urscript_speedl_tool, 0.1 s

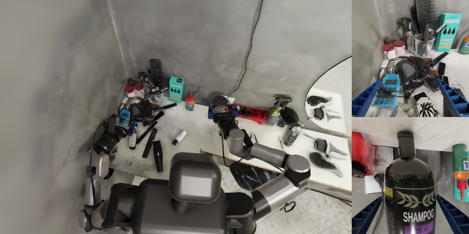R 266 958 658, -11 33 94, -99 -2 -11, 100. L -253 965 567, 31 27 91, 95 0 -32, 101. Camera 1081, 2 85 52, 100 -2 0

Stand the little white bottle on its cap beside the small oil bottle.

speedl(in_tool([-0.006, 0.004, -0.108, -0.02, -0.01, -0.03]), a=5) # right
rq_move(0) # right
speedl(in_tool([0.000, 0.000, 0.000, 0.00, 0.00, 0.00]), a=5) # left
rq_move(0) # left
